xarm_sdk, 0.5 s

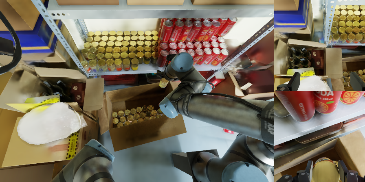R 513 -189 394, 33 -12 -93, -34 -94 0, 49. L 374 367 794, 49 2 -87, 2 -100 -1, 87. Camera 148 58 1026, 41 -8 -91, -9 -100 4
right.set_servo_cartesian([513.5, -189.2, 393.6, 179.9, -20.8, -19.9])
right.set_gripper_position(477)
left.set_servo_cartesian([374.3, 366.6, 793.5, -179.5, -29.5, 0.8])
left.set_gripper_position(846)

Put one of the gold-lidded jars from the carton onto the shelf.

right.set_servo_cartesian([505.0, -205.1, 446.0, 179.9, -20.9, -19.3])
right.set_gripper_position(291)
